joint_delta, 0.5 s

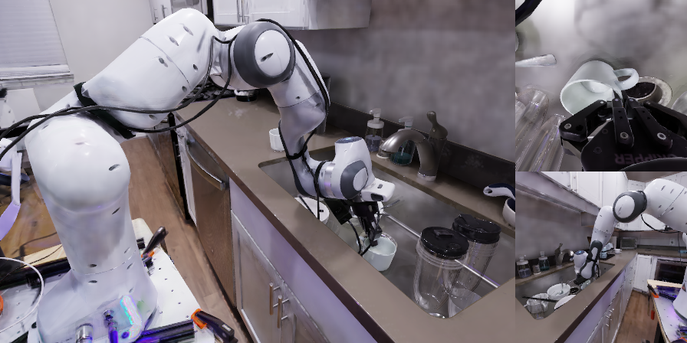R joints 3 56 -13 -99 -16 166 44, 682 -126 -144, 19 -25 -95, 51 85 -12, 7. Camera -16 -494 471, 52 72 -46, 81 -59 -2

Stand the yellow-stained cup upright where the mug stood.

R495511501516487505493493
